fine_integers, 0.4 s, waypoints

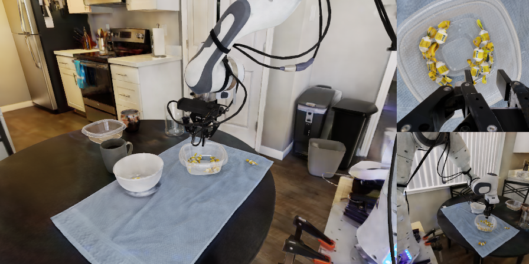R 592 -75 103, 12 5 -99, 94 31 13, 34. Camera 130 571 502, 53 -74 -41, -82 -58 -1
59250,-7544,10257,18047,24825,1630,3354

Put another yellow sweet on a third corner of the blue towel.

57824,-6633,10696,18544,24145,1914,3331
